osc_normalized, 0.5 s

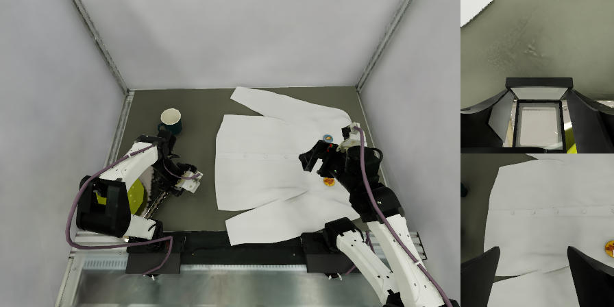R 216 -228 245, 86 25 -44, 7 -92 -39, 87. L 195 229 80, -18 -39 -90, -88 47 -3, 68. Camera -176 13 949, 50 3 -86, 1 -100 -3

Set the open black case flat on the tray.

[0.000, 0.000, 0.000, 0.000, 0.000, 0.000, -1.00, 0.152, 0.228, 0.011, 0.482, -0.232, 0.096, 0.37]
